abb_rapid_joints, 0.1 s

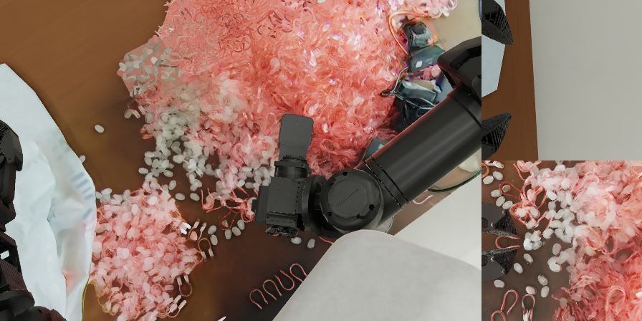R joints -50 -41 104 -121 -140 -44 -68, 247 -99 28, 0 0 -100, -69 -72 0, 16. L joints -2 9 1 -119 10 43 -5, 590 218 268, 94 -16 -29, -16 -99 2, 92. Camera 186 20 1069, 17 -12 -98, -57 -82 0
T_ROB_R: MoveAbsJ [-49.6,-40.6,103.5,-120.6,-140.5,-44.1,-68.5], vmax, fine, tool0;
T_ROB_R: g_MoveTo 15.5;
T_ROB_L: MoveAbsJ [-1.8,8.9,1.4,-119.1,10.0,43.1,-5.4], vmax, fine, tool0;
T_ROB_L: g_MoveTo 92.4;

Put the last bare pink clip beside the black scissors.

T_ROB_R: MoveAbsJ [-49.8,-40.5,103.7,-120.7,-140.3,-43.9,-68.5], vmax, fine, tool0;
T_ROB_R: g_MoveTo 11.1;
